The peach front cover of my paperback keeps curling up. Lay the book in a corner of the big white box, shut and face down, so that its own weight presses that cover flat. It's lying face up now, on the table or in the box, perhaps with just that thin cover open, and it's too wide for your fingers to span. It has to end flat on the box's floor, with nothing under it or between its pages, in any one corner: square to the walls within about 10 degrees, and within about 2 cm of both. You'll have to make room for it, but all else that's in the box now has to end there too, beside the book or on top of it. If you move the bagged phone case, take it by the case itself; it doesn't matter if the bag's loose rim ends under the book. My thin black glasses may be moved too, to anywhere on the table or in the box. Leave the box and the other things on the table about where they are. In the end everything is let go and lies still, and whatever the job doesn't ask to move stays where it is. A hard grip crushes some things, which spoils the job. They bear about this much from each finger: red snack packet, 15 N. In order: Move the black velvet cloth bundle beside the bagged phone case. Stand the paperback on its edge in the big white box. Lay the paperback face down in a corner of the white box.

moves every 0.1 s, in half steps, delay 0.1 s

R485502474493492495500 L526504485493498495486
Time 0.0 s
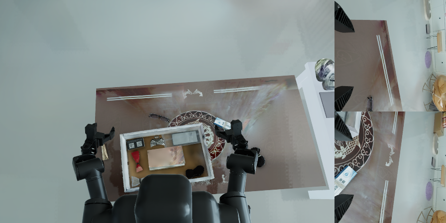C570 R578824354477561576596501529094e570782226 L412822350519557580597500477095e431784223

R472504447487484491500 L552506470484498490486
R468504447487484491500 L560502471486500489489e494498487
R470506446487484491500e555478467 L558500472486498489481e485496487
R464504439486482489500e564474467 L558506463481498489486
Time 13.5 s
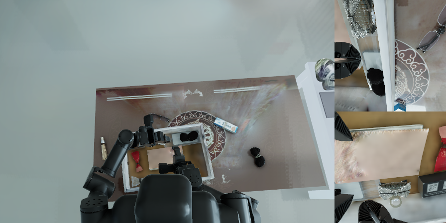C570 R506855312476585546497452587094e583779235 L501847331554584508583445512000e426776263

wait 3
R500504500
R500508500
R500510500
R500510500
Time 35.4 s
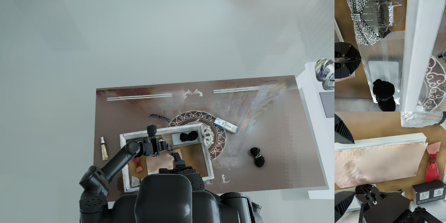C570 R505851302472587540498458591086e586778230 L505861322554583512582445513000e420775261

R503476525509502500500 L507514463494506501500
R503478525509502500500 L509514463494506501500
R504476527509502500500 L509514463496506500500
R504474527510502502500 L509516463496506500500
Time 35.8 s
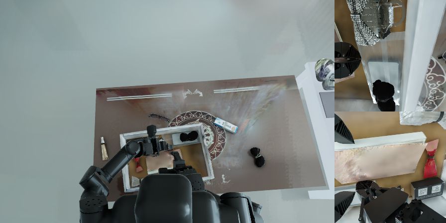C570 R505848303472587541498456590087e586778230 L505862322554583512583445513000e420775261

R504476527509504500500 L509516463494506501500
R505482524507504501500 L509514463494506501500
R505486520506502499500 L509514463494506501500
R505488520506502499500 L509514463494508501500
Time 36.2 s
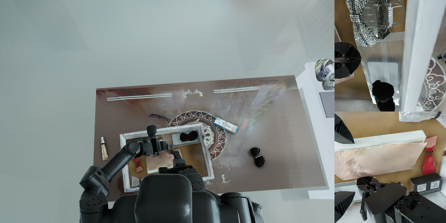C570 R505846304472586543499455589087e586778230 L505862322554583512583445513000e420775261

R504490518506502499500 L509514463494508501500
R504490518 L509514463494506501500
R504490518 L509514463494506501500
R504490518 L509512463496506500500
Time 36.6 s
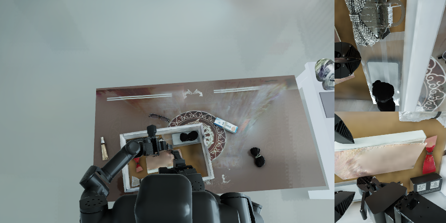C570 R505846304472586543499455589087e586778230 L505862322554584512583445513000e420775261

R504490518 L509512463496506500500
R504490518 L508514461494506501500
R504490518 L509514463494506501500
R504490518 L509514463494506501500
R507486523505506502500 L508514465495506498500
R508480530506510504500 L507514468495506498500
R508482530507508501500 L507514468494506501500
